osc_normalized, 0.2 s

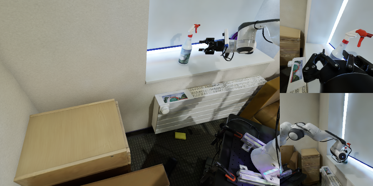R 540 -575 248, 96 26 -14, 29 -92 27, 77. Camera 387 560 822, 35 -61 -71, -86 -51 1

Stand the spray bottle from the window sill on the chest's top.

[0.006, -0.096, 0.049, 0.096, 0.034, -0.067, -0.89]
